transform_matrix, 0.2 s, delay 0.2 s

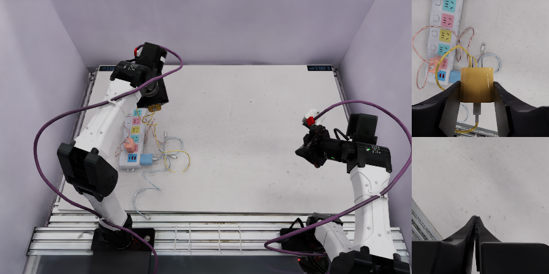R 219 -245 217, 52 64 -57, 77 -64 -1, 0. L 384 205 248, 54 15 -83, 26 -97 -1, 42. Camera -179 11 962, 52 3 -86, 1 -100 -3
right matrix: 0.368 0.770 0.521 0.219 0.432 -0.638 0.637 -0.245 0.823 -0.009 -0.568 0.217; gripper: 0.000
left matrix: 0.804 0.256 0.537 0.384 0.205 -0.967 0.154 0.205 0.559 -0.013 -0.829 0.248; gripper: 0.042

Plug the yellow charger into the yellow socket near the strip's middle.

right matrix: 0.368 0.770 0.521 0.219 0.432 -0.638 0.637 -0.245 0.823 -0.009 -0.567 0.217
left matrix: 0.802 0.373 0.466 0.387 0.378 -0.922 0.087 0.215 0.462 0.106 -0.880 0.230; gripper: 0.000
